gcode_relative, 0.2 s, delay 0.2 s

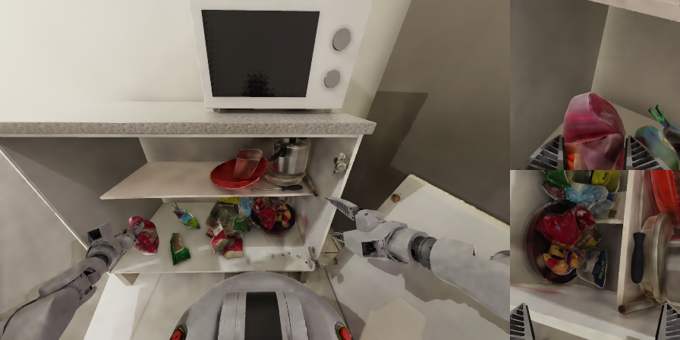R 391 -256 412, 82 20 -53, 52 12 85, 119. L 481 580 239, 85 31 -43, 41 -90 16, 54. Base. Camera 38 24 813, 86 -1 -51, -1 -100 0

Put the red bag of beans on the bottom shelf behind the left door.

T1 G91 G1 X0.0 Y0.0 Z0.0 A0.0 B0.0 C0.0 S120.0
T2 G91 G1 X16.3 Y15.0 Z-27.0 A-1.8 B1.0 C-0.5 S18.0
